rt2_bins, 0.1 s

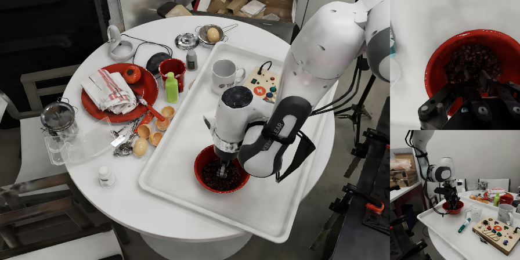R 537 122 47, 3 1 -100, -22 98 0, 22. Camera 321 713 1148, 26 -51 -82, -89 -45 -1

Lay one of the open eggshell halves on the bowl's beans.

0 136 124 136 128 126 124 189
